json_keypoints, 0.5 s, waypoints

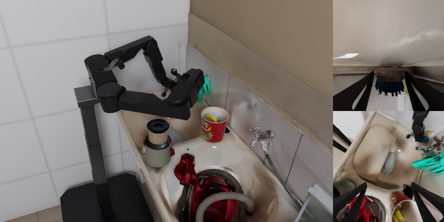R 397 -145 547, -8 55 -83, 91 38 17, 99. L 593 329 278, 77 20 -61, -25 97 -1, 66. Camera -212 -1445 1393, 31 76 -56, 93 -38 0
{"right": {"points": [406.0, -210.5, 646.9, 342.5, -167.2, 537.1, 450.9, -121.8, 557.0]}, "left": {"points": [500.8, 305.4, 351.6, 581.9, 370.8, 278.1, 603.8, 287.4, 278.6]}}

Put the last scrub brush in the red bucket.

{"right": {"points": [406.2, -210.4, 646.6, 342.3, -167.3, 536.8, 451.5, -121.6, 556.7]}, "left": {"points": [503.3, 305.4, 352.2, 583.6, 372.3, 278.7, 606.7, 287.8, 279.2]}}
